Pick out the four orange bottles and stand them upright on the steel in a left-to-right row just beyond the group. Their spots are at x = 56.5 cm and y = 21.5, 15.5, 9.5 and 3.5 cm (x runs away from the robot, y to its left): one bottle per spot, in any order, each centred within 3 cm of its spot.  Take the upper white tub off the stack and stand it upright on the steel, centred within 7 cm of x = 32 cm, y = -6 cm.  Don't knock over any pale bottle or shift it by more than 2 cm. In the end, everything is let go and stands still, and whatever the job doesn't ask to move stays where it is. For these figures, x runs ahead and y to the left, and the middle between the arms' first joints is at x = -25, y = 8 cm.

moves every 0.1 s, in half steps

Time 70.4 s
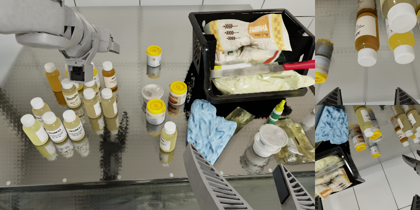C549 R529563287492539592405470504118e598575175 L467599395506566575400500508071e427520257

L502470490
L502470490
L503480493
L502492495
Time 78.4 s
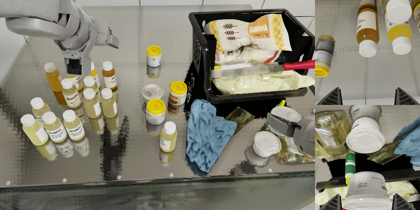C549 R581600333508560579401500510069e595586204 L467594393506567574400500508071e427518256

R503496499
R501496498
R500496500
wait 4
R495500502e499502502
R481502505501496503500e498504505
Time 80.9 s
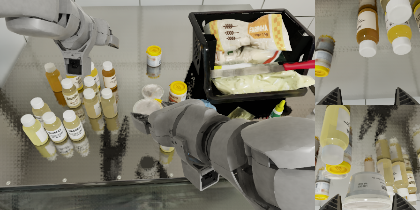C549 R499599335460560569413498451069e587582235 L467594393506567574400500508071e427518256

R442478483503484497500e495474526
R455480487503488497500e496478520
R469486491503492497500e496482514
R479488493e499490508
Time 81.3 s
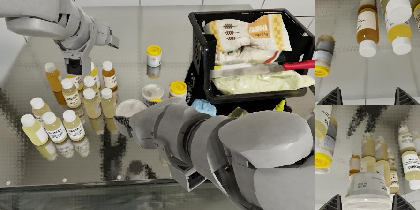C549 R491597332456560566417500445069e586579239 L467594393506567574400500508071e427518256

R490494498e498496504
hold
hold
hold
hold
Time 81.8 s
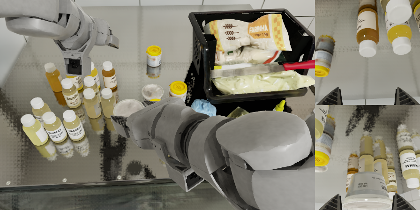C549 R490596332456560566417500444069e586578239 L467594393506567574400500508071e427518256

R499512502
R500524500
R501532498
R503534499e494530493
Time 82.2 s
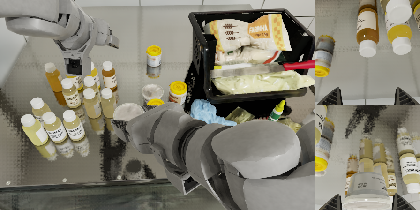C549 R490600332456560567417500444069e586580237 L467594393506567574400500508071e427518256

R502534501e492536494
R500544496
R501534498
R499530497
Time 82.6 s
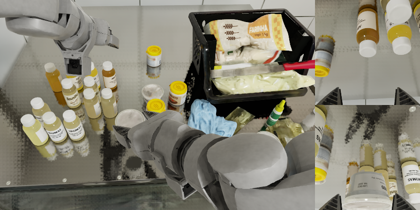C549 R490606332456560567417500444069e586585235 L467594393506567574400500508071e427518256

R500530500
R501532498e491532492
R503534499e488536493
R500542496
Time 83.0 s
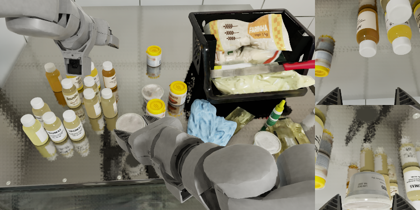C549 R490611332456560567417500445069e585590234 L467594393506567574400500508071e427518256

R500540496
R499530497
R498528499
R500528500
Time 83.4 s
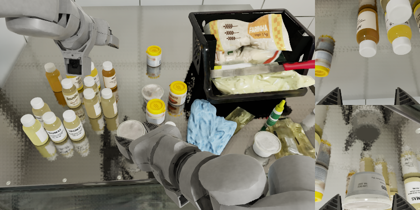C549 R490617332456560567417501444069e584593231 L467594393506567574400500508071e427518256

R501530498
R501532498e492526488
R500534500e490528487
R498538495
